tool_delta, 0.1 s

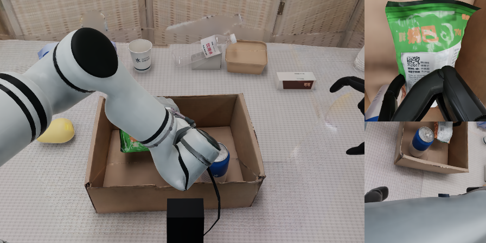R 283 428 368, -58 78 26, -12 -39 91, 101, tips -4 77 139, -9 164 140, -18 80 87, -32 84 75, -49 86 65. L -53 623 492, 17 98 3, -14 0 99, 54, tips 21 88 127, 42 133 145, 31 82 79, 47 86 69, 60 82 58. Camera 689, 0 76 65, 100 0 0

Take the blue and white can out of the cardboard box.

R512502527509499494500 L501508473500500500497t500500500i500501500
